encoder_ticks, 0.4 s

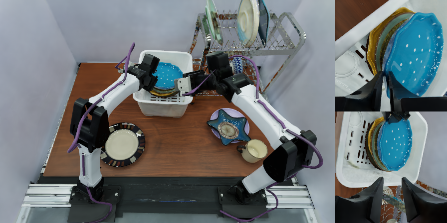R joints 26 92 88 -35 -26 -81, 400 -62 278, 43 70 -57, 67 17 72, 30. L joints -27 117 102 -40 -22 -82, 484 91 158, 65 9 -76, 69 -49 53, 10. Camera -114 27 875, 52 -2 -85, 0 -100 2
2346,3094,3050,1655,1750,1130,30,1736,3374,3203,1598,1794,1111,10

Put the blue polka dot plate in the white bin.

2346,3094,3050,1655,1750,1130,30,1732,3390,3186,1624,1752,1099,30
